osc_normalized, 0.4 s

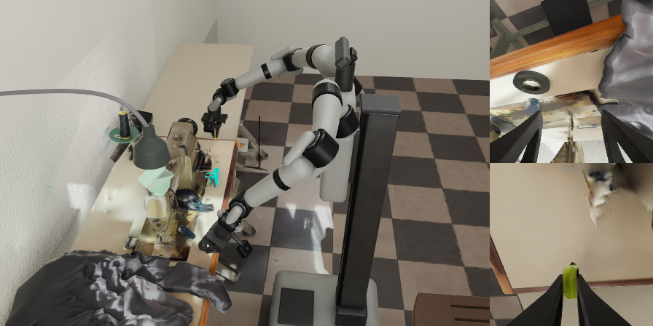R 485 -333 49, -1 1 -100, 100 -5 -1, 12. L 359 377 82, 43 -19 -88, 34 94 -4, 51. Camera 79 1577 1237, 12 -82 -56, -99 -14 0

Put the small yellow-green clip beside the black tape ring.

[-0.228, 0.201, 0.043, 0.006, 0.006, 0.012, 1.00, 0.000, 0.000, 0.000, 0.000, 0.000, 0.000, -0.15]
